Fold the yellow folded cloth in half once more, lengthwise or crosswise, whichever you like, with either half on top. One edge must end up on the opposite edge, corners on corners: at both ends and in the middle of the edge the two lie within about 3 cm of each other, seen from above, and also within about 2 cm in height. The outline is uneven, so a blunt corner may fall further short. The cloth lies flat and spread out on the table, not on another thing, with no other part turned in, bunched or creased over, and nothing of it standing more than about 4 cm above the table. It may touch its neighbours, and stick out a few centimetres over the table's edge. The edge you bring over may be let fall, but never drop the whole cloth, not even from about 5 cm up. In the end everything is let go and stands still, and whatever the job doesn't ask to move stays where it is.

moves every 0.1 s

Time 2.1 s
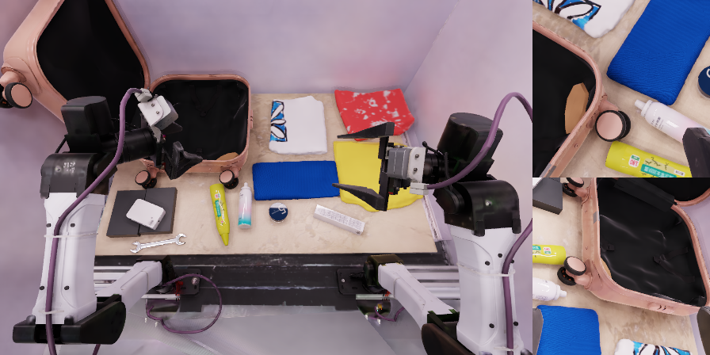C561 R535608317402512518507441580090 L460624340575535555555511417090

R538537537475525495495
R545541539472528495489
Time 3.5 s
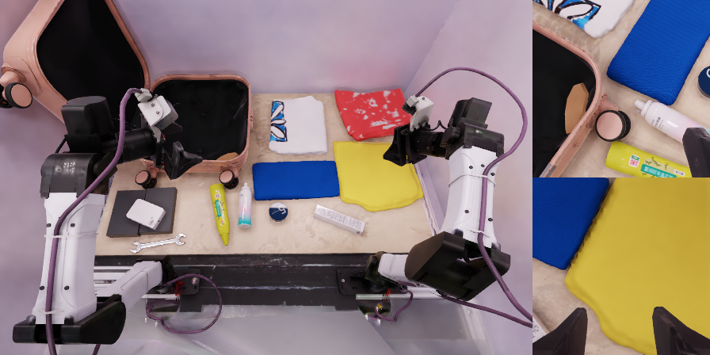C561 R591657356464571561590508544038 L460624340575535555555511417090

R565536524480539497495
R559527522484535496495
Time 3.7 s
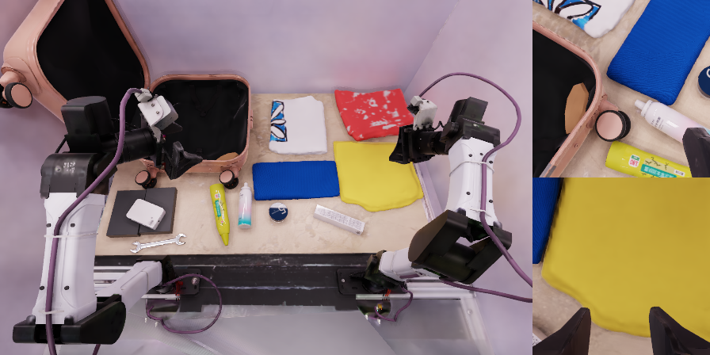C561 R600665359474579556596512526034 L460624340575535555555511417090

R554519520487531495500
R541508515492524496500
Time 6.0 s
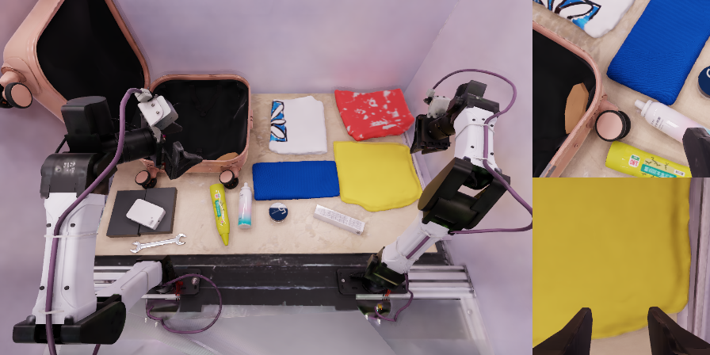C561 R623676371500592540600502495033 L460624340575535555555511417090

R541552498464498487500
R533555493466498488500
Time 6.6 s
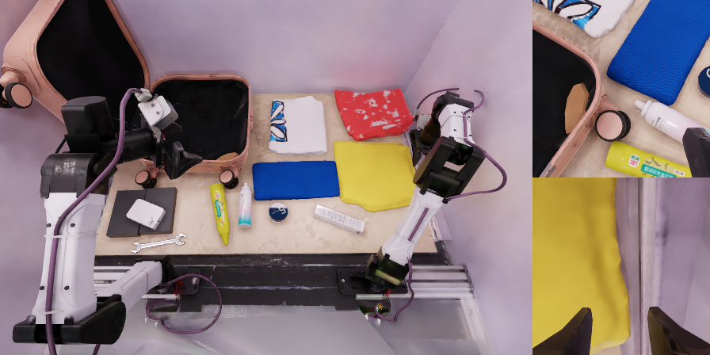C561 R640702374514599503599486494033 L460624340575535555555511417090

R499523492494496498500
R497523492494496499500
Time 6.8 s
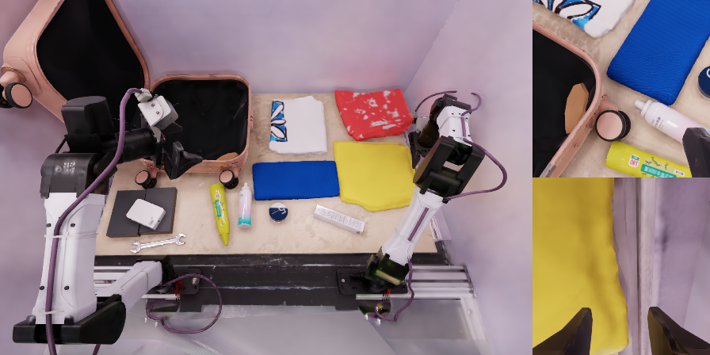C561 R640704374515599502599485495033 L460624340575535555555511417090

R496521493495496500500
R496521493495496500500
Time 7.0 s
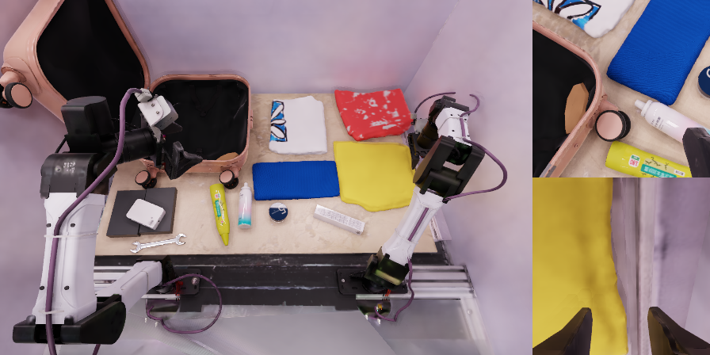C561 R640706374515599503599485495033 L460624340575535555555511417090

R494522492494496501500
R494522491494496501500
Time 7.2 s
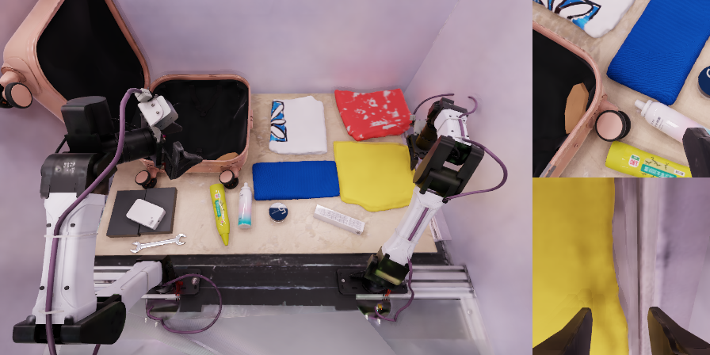C561 R640709374516599503599485495033 L460624340575535555555511417090

R494521491494496501500
R494517491494496501495
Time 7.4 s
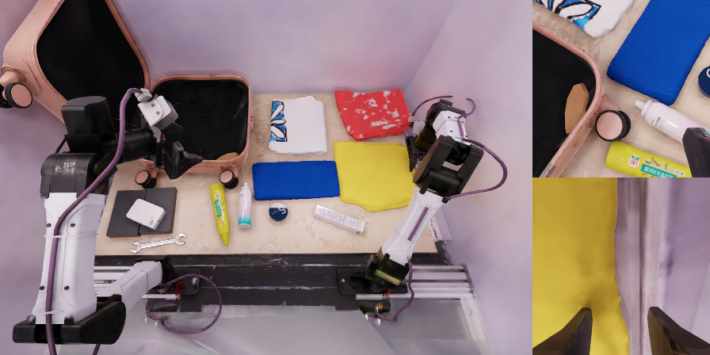C561 R640710374516599503599485495033 L460624340575535555555511417090

R494513491494496501495
R494512491494497501492
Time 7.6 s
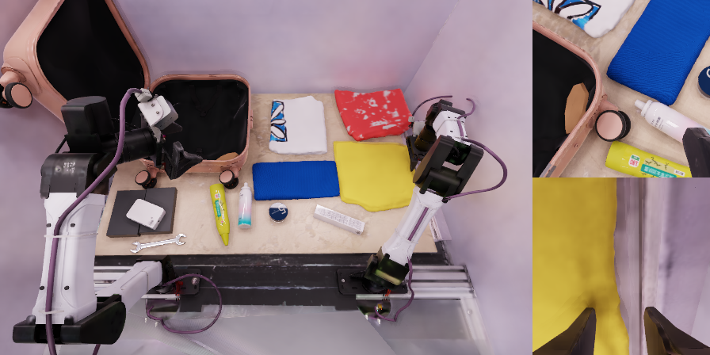C561 R641710375516599503599484495028 L460624340575535555555511417090

R493512490494497501495
R493512490494497501491
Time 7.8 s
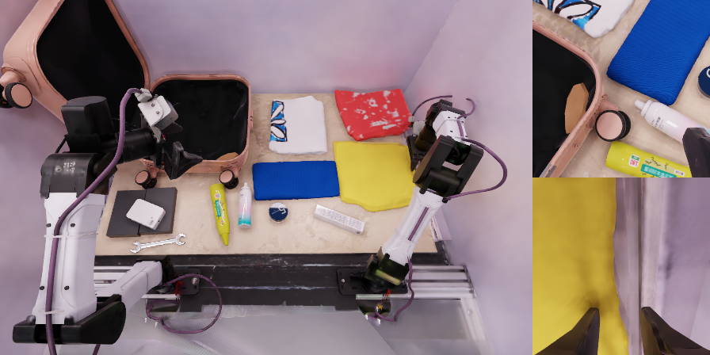C561 R641710375516599503599484495023 L460624340575535555555511417090

R493512489494497501494
R494512490494497501490
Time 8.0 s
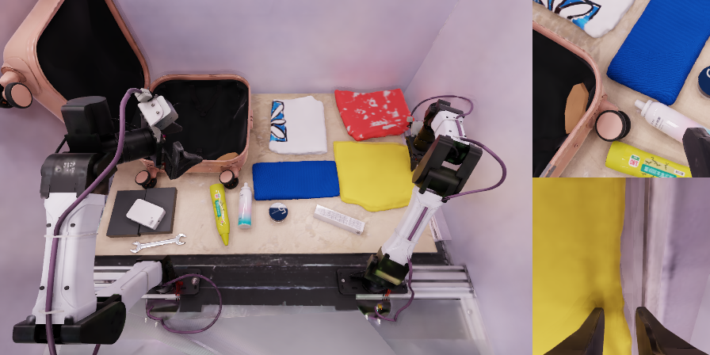C561 R640711375517599503599483497018 L460624340575535555555511417090

R496511490494498502493
R495511491495498503483
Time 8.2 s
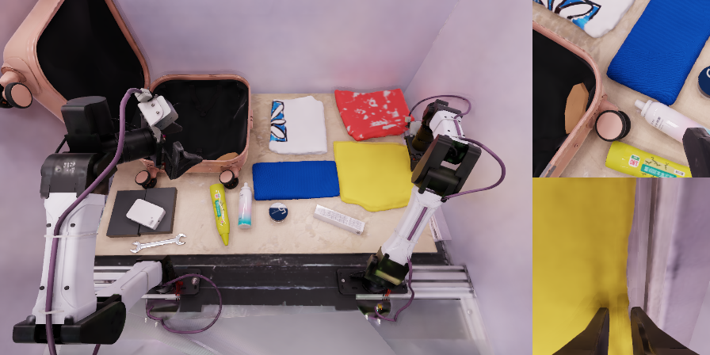C561 R639711375517598502598483498011 L460624340575535555555511417090

R497511490495499502487
R496511491496499503492
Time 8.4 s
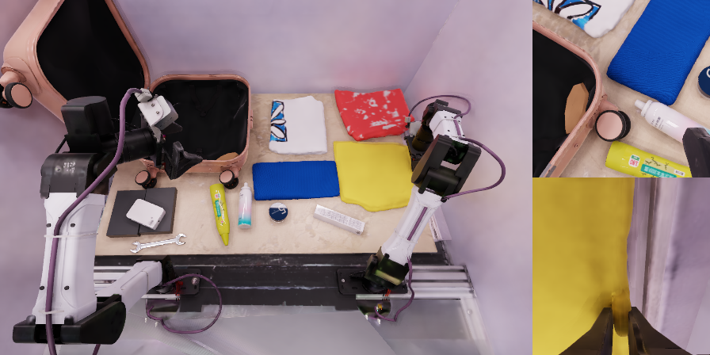C561 R639711375517598502598483499009 L460624340575535555555511417090

R496510491496500503492
R496510491496500503492
R496510491496500503492
R496510491496500503492
R496510491496500503492
R496510491496500503492
R496510491496500503492
R496510491496500503492
R496510491496500503492
R496510491496500503492
R496510491496500503492
R496510491496500503492
R496505491496500503492
R496499492496500503492
R497483496496500503492
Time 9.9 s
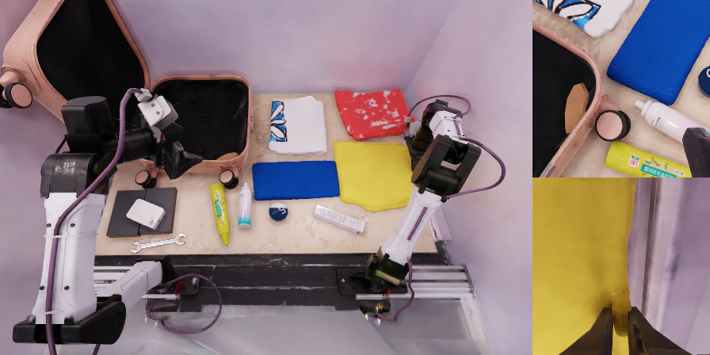C561 R639711375517598502598483499009 L460624340575535555555511417090

R497468501496500503492
R489450501497500501492
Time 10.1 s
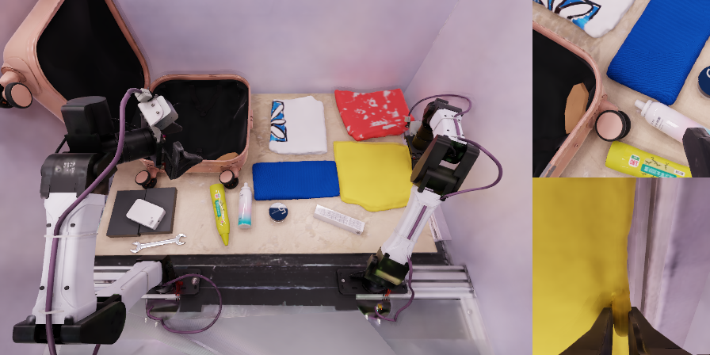C561 R639710375516599500599484499009 L460624340575535555555511417090

R481434501499500499492
R469428499500501495492
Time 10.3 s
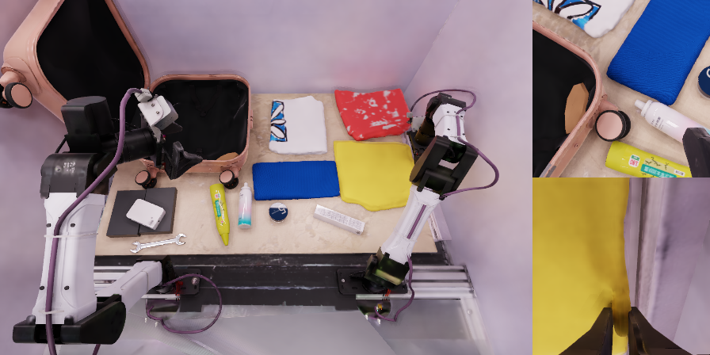C561 R639704376516599498599484500009 L460624340575535555555511417090

R459424498500501492492
R448427496501501488492
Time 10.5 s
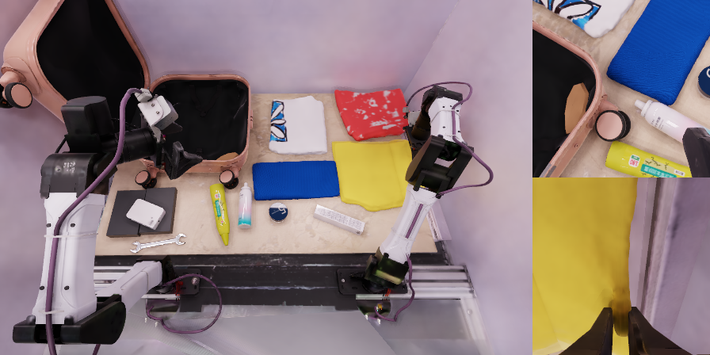C561 R633698377519598497598481502009 L460624340575535555555511417090

R443427495502502485492
R441434493503503482492
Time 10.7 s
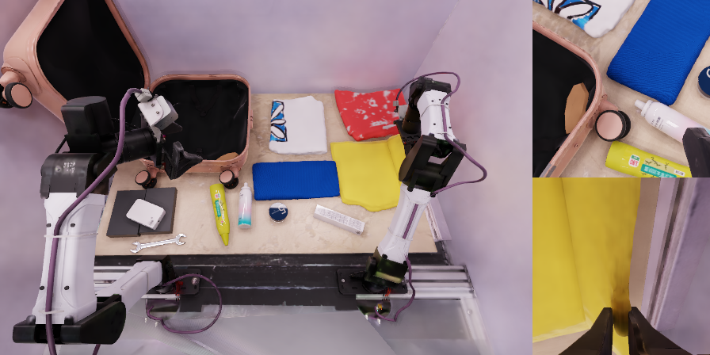C561 R623690378525597498597475504009 L460624340575535555555511417090

R442445491503505480492
R443459489503506478492
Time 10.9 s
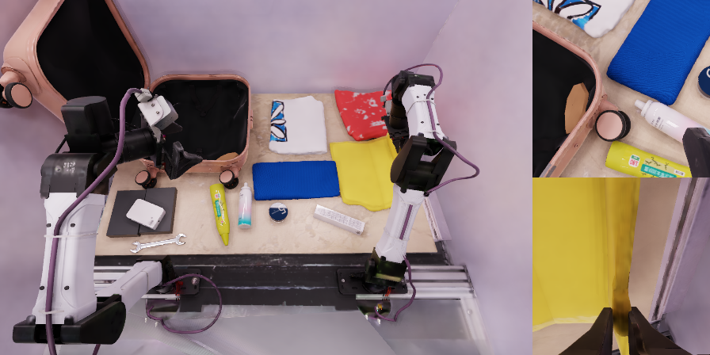C561 R615686379531595498595470505009 L460624340575535555555511417090

R444468489503506478492
R446478490504506477492
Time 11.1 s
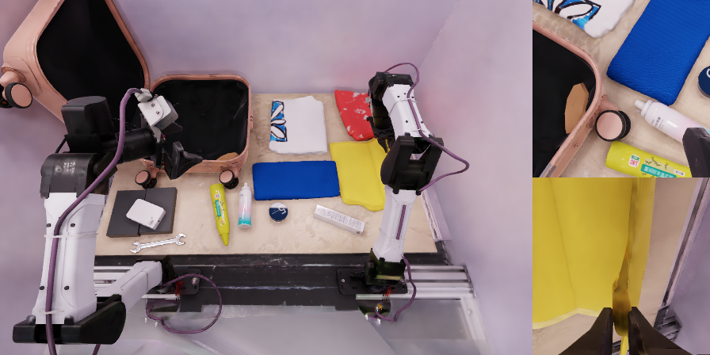C561 R603685378541591497591459507009 L460624340575535555555511417090

R447484490505506478492
R451495491505507479492
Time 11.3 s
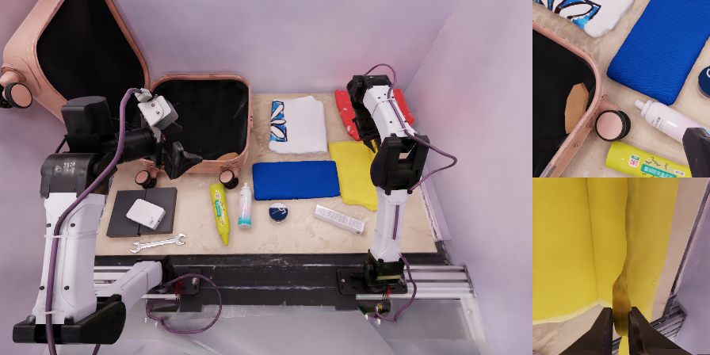C561 R593685378549587499587451506009 L460624340575535555555511417090

R453505492505507480492
R459519494503507483492
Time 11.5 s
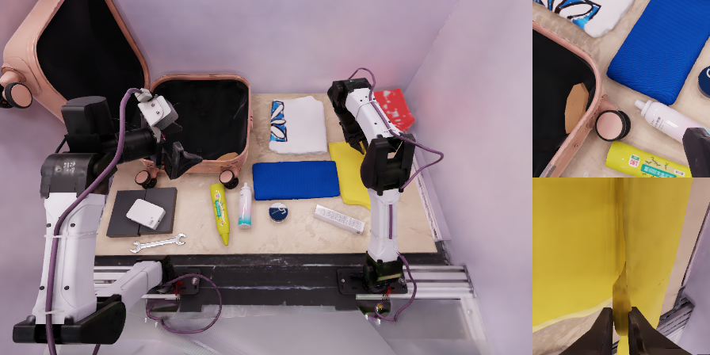C561 R586686377554584499584446505009 L460624340575535555555511417090

R463528495503506485492
R470529496504506489492
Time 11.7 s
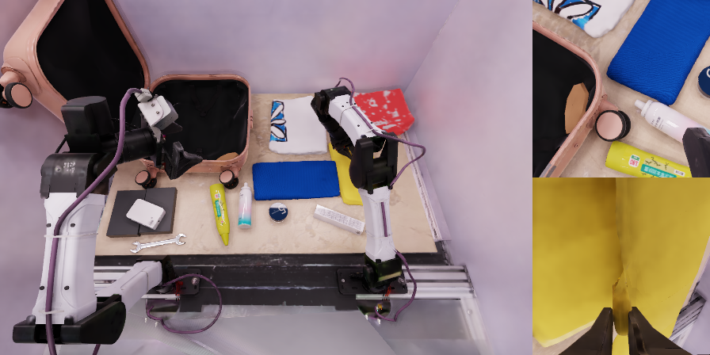C561 R577695377560580497580440506009 L460624340575535555555511417090

R476527497505505492492
R486518498505504495492
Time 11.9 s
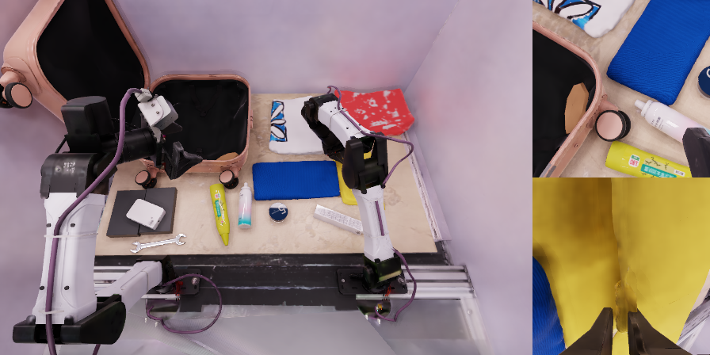C561 R572701376562579497579438505009 L460624340575535555555511417090

R492511500505503496492
R498501502505503496492
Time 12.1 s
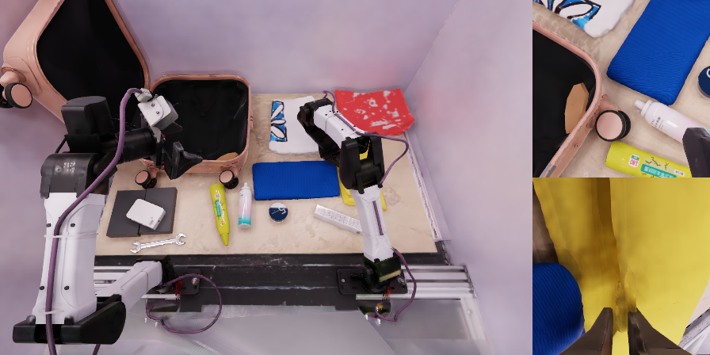C561 R571705375562578497578438504009 L460624340575535555555511417090

R500494502505502496492
R503490502504502496492
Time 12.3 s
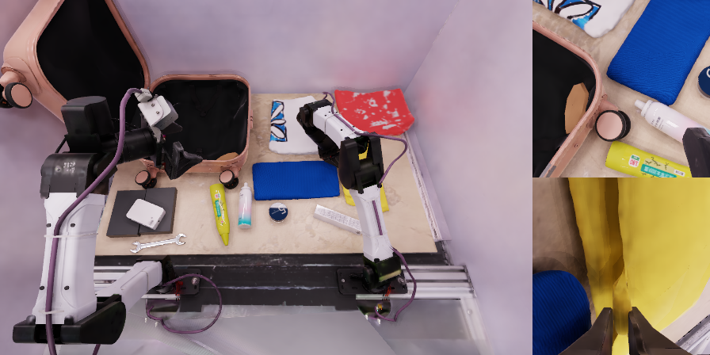C561 R571706375562578497578438503009 L460624340575535555555511417090

R504488502503502496492
R503487501503501497492
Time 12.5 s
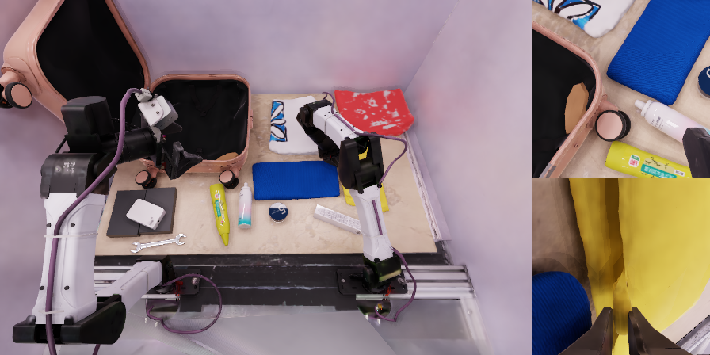C561 R571706375562578497578438502009 L460624340575535555555511417090

R503487501503501497492
R503487501503501497492
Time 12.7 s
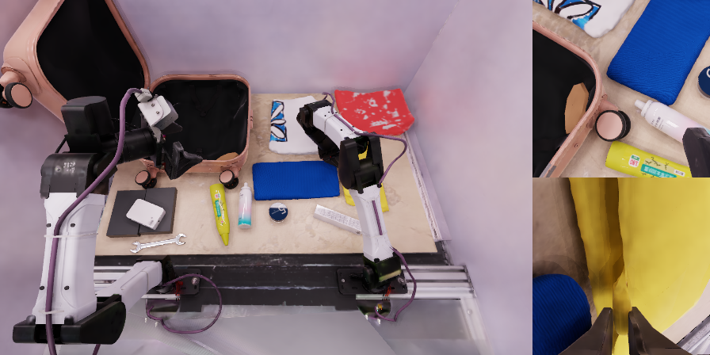C561 R571706376563578497578437501009 L460624340575535555555511417090

R503487501503501497492
R502488501
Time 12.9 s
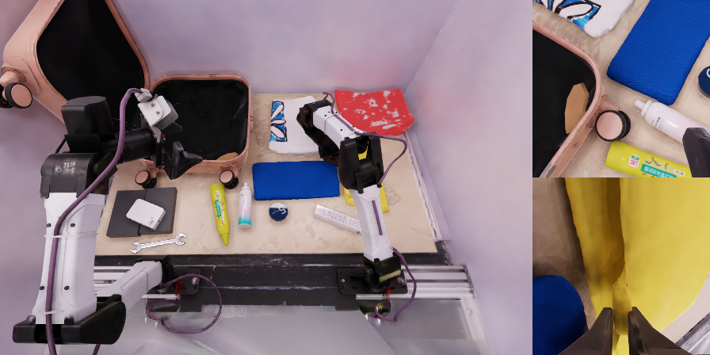C561 R572705376564577497577436500009 L460624340575535555555511417090

R501490501
R500492501
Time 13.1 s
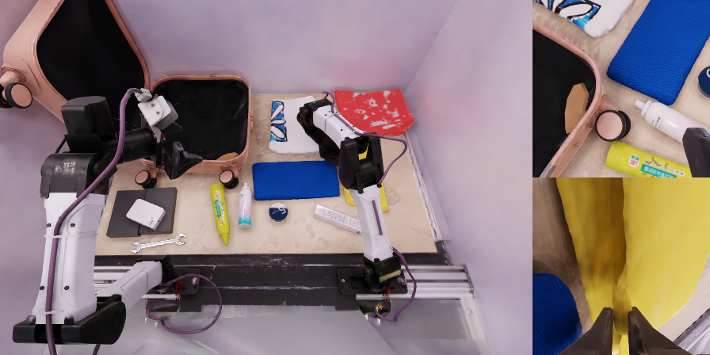C561 R572704376565576497576435500009 L460624340575535555555511417090

R499494501
R498495501
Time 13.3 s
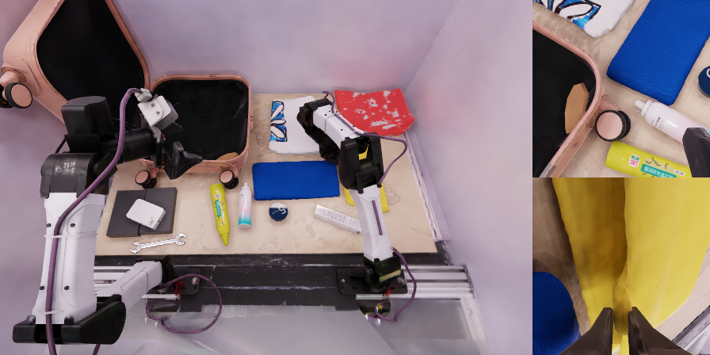C561 R572704376565576497576435500009 L460624340575535555555511417090

R498496501
R498497501
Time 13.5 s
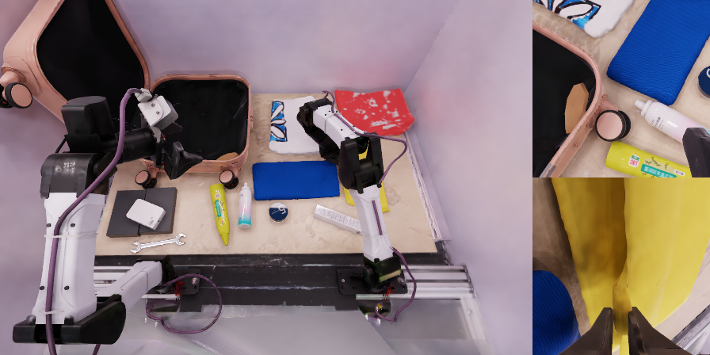C561 R572704376565576497576435500009 L460624340575535555555511417090

R498497501
R499498501
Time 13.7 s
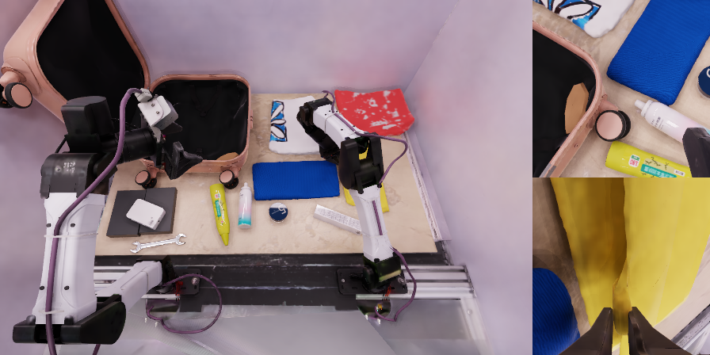C561 R572703376565576498576435500009 L460624340575535555555511417090

hold
hold
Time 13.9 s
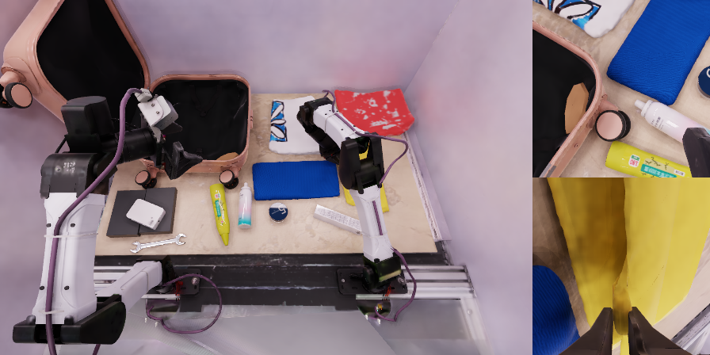C561 R572703376565576498576435500009 L460624340575535555555511417090

hold
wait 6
R499502500500499501527
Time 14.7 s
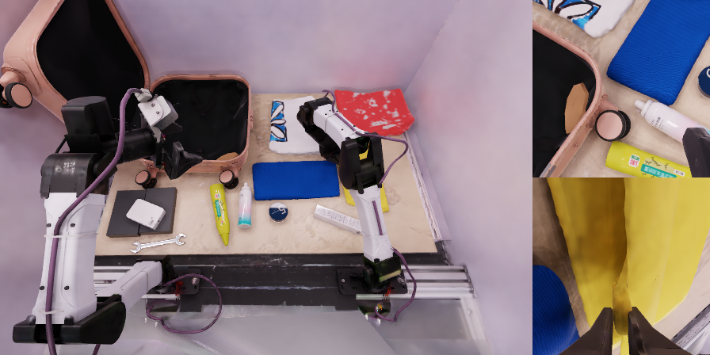C561 R572703376565576498576435499010 L460624340575535555555511417090

R499501500500499501527
R499502500500500501524
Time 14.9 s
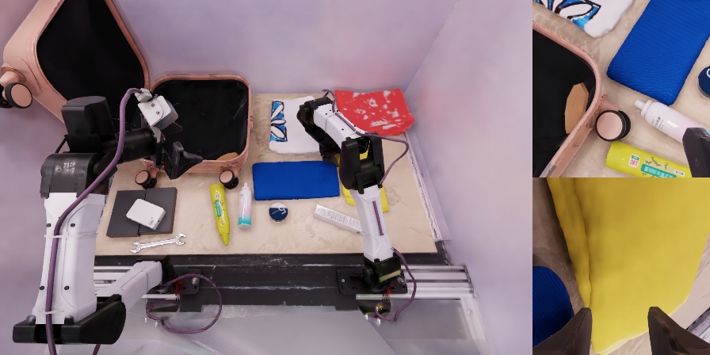C561 R572702376565576499576435498034 L460624340575535555555511417090

R500502498
R500504497
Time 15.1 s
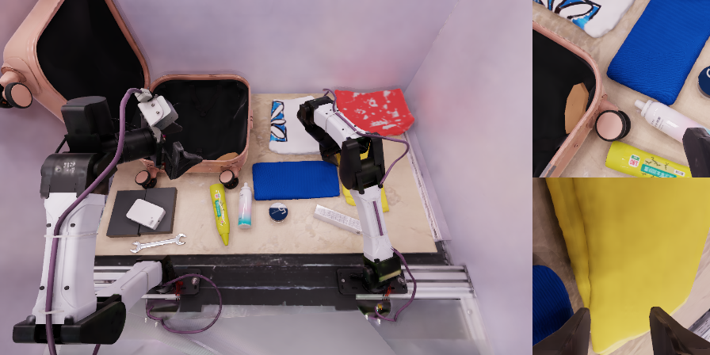C561 R572702377565576500576435498035 L460624340575535555555511417090

R500504497
R500504497
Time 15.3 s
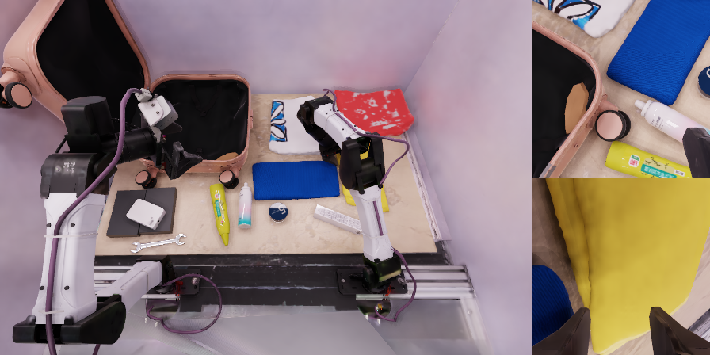C561 R572702376565576499576435498035 L460624340575535555555511417090

R497500497
R494495498499499501500
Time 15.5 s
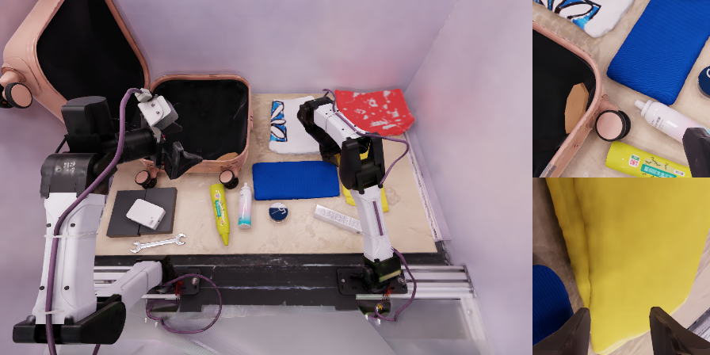C561 R572702376565576499576435498035 L460624340575535555555511417090

R491483497504496505505
R489472497508494509505
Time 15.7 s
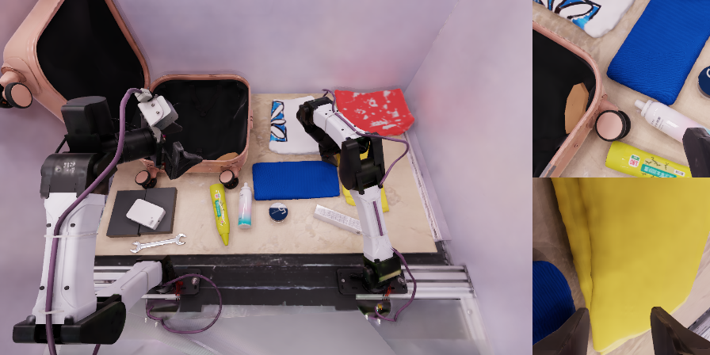C561 R571701375564577500577436500037 L460624340575535555555511417090

R491461496514492513520
R493455501519490517517
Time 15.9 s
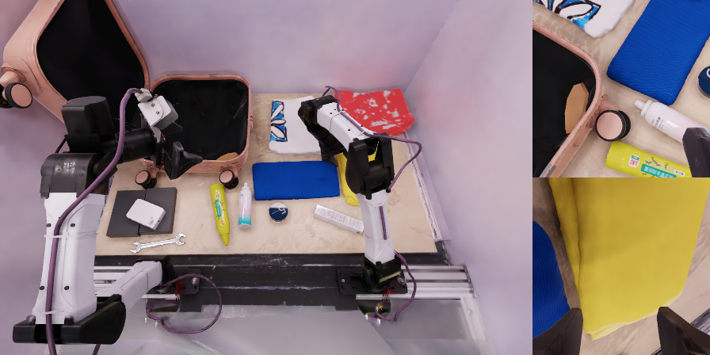C561 R570695373559580507580441499049 L460624340575535555555511417090

R498456502520489518525
R500459504520489518514
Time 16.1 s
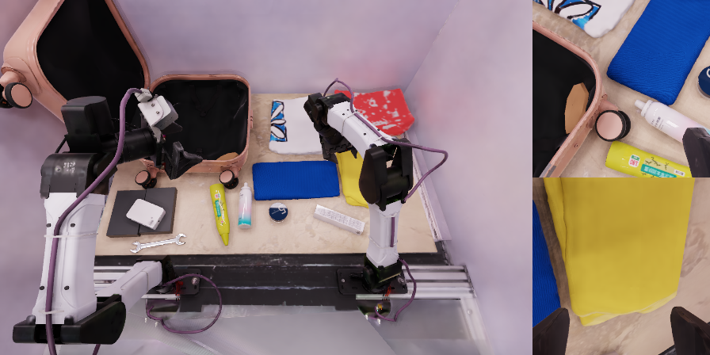C561 R570688371554583516584446498059 L460624340575535555555511417090

R506457504519489517511
R513453503518490517500
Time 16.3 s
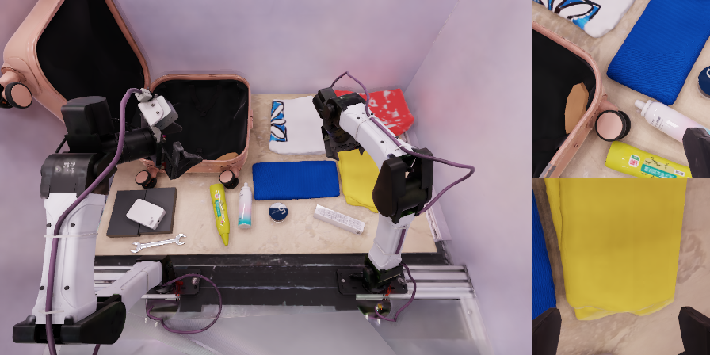C561 R571681370546585526588453498069 L460624340575535555555511417090

R516453502514491513500
R516454502511493510500
